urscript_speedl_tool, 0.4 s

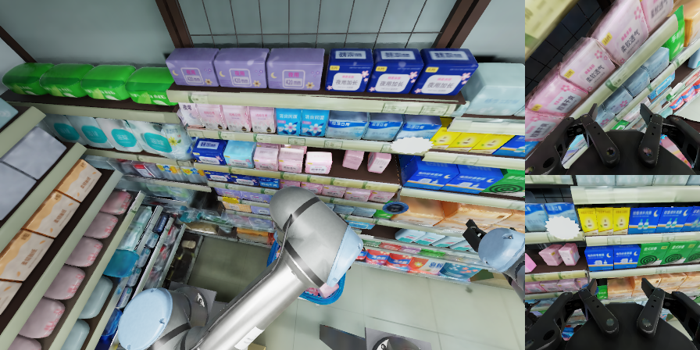R 568 617 199, 26 42 87, 96 0 -29, 87. L 218 939 385, 27 57 78, 61 52 -59, 82. Camera 764, -8 83 55, 100 10 0

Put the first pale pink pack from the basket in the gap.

speedl(in_tool([0.000, 0.000, 0.000, 0.00, 0.00, 0.00]), a=5) # right
rq_move(1) # right
speedl(in_tool([-0.483, 0.209, 0.135, -0.55, -0.49, 1.05]), a=5) # left
rq_move(17) # left
